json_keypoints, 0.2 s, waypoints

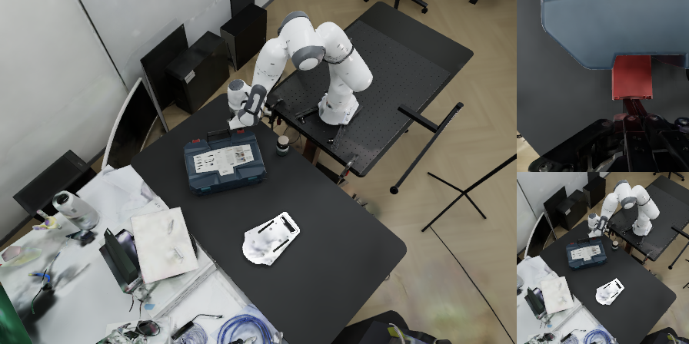R 356 -332 58, -2 -2 -100, 84 -54 -1, 0. Camera 1028 431 1520, -33 -31 -89, -68 73 0
{"arm": {"points": [358.7, -329.8, 177.7, 348.0, -326.6, 57.8, 364.8, -337.4, 57.7]}}

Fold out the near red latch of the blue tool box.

{"arm": {"points": [360.1, -347.5, 206.5, 343.9, -315.6, 88.1, 394.5, -348.7, 87.7]}}
